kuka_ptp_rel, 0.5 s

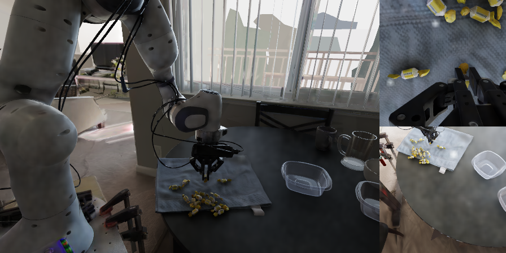R joints 21 25 -14 -136 20 159 -66, 497 39 39, 0 1 -100, -84 55 1, 15. Camera 55 -508 557, 51 76 -40, 83 -55 0

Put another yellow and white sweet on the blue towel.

PTP_REL {A1 -1.45, A2 0.43, A3 1.27, A4 -0.01, A5 -0.51, A6 0.79, A7 -0.03}
GRIP(0.3)
